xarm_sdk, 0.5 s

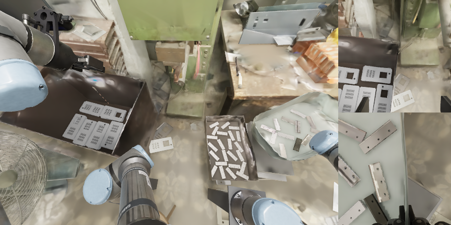R 284 -604 92, 21 -4 -98, -82 -56 -15, 6. L 373 352 430, 49 0 -87, 0 -100 0, 88. Camera 64 -9 760, 44 15 -88, 15 -98 -9
right.set_servo_cartesian([284.2, -603.6, 92.4, -171.4, -8.5, -56.9])
right.set_gripper_position(60)
left.set_servo_cartesian([372.6, 352.3, 430.0, 179.8, -29.4, 0.4])
left.set_gripper_position(850)

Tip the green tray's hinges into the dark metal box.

right.set_servo_cartesian([269.4, -600.9, 82.4, -171.6, -9.0, -60.4])
right.set_gripper_position(0)
